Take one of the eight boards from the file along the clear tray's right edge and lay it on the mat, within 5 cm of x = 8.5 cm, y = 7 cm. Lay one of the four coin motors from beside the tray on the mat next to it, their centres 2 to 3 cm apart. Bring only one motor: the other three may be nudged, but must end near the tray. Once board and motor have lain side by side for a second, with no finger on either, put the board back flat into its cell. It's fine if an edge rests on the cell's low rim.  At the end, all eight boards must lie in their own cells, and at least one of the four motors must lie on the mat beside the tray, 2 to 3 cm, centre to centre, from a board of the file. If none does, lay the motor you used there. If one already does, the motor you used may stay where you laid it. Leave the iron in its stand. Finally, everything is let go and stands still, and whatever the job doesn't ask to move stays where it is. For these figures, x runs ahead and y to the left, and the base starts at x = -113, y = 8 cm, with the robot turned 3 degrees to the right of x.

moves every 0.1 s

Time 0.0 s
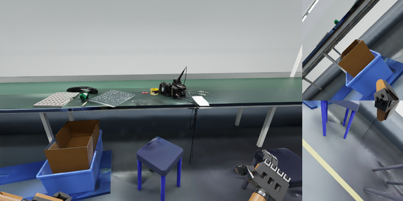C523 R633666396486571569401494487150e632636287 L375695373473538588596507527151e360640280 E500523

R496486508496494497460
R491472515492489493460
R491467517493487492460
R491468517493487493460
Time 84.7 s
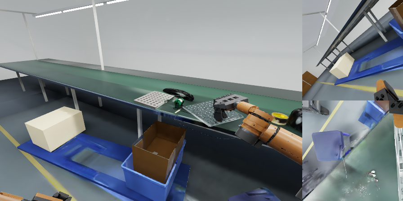C524 R607617443506600495446499416034e647605329 L376698373473538588596507526151e360644280 E500523

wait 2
R500502500
R500504501
R500505501
R500503500
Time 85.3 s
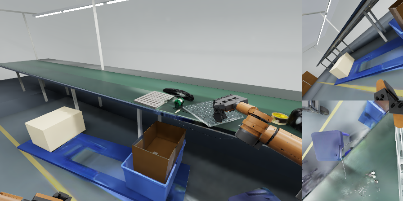C524 R607619444506600495446499416034e647606329 L376698373473538588596507526151e360644280 E500523

R501502500
R500503500
R500503500
R500502500
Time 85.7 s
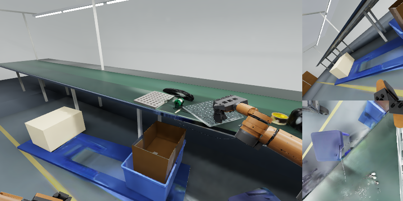C524 R607620444506600495446499416034e647606328 L376698373473538588596507526151e360644280 E500523

R500502500
R501502500
R501502499
R501501498
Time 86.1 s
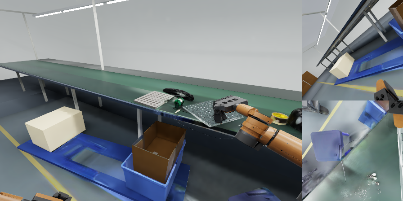C524 R607620443506600496446499416034e647606328 L376698373473538588596507526151e360644280 E500523

R501500498
R501500498
R501501498
R501501498
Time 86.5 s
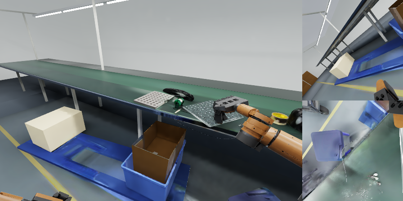C524 R608620443506600496446499416034e648607327 L376698373473538588596507526151e360644280 E500523

R501500498
R501500498
R501500498e498505498
R501500498e498505498
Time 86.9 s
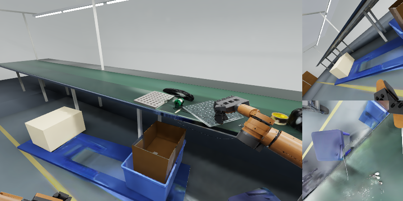C524 R608620442506600496446499416034e648608327 L376698373473538588596507526151e360644280 E500523

hold
hold
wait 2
R501500499
R502500498
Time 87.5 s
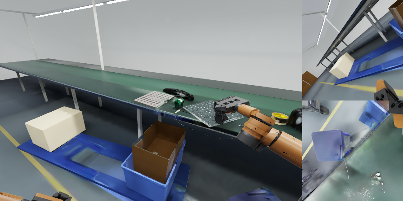C524 R608620441506600495446499416034e648608327 L376698373473538588596507526151e360644280 E500523

R502500498
R501500498
R501500498
R501499497
